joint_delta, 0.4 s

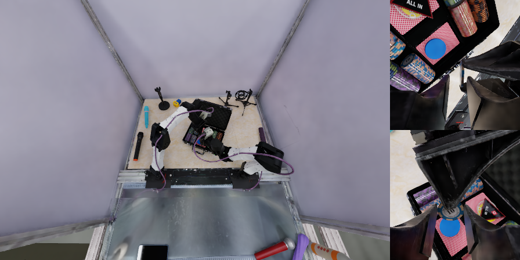R joints 62 78 25 44 28 3, 251 -9 146, 82 55 -16, 56 -83 1, 38. L joints -37 119 111 -73 29 11, 275 3 149, -20 -47 -86, -73 -51 45, 27. Camera -167 5 978, 49 3 -87, -1 -100 -4

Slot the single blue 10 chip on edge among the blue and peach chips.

R500500500500500500494 L494492502504495500499
